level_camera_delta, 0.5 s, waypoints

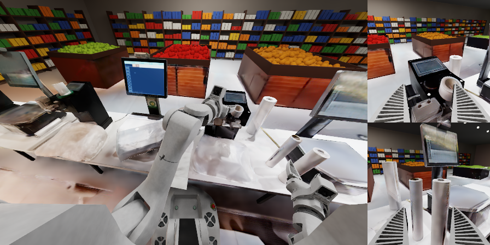R 560 505 247, 65 21 73, 75 0 -67, 91. L 221 320 513, 57 32 76, 80 0 -60, 96. Base. Camera 775, 0 66 75, 100 -1 0

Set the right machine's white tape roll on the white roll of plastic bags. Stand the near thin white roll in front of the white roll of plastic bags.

R543501502500502501505 L544508479499506501499
